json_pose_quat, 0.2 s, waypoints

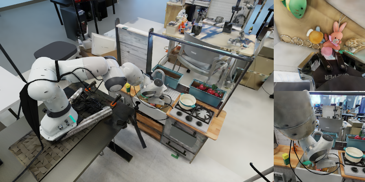R 672 -252 86, 29 16 -94, -43 90 2, 44. Camera -171 -677 1152, 56 42 -71, 60 -80 0
{"arm": {"position": [0.672, -0.252, 0.086], "rotation": [0.163, -0.216, 0.962, 0.046], "gripper": 0.044}}

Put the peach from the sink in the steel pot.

{"arm": {"position": [0.663, -0.252, 0.116], "rotation": [0.162, -0.216, 0.962, 0.047], "gripper": 0.004}}
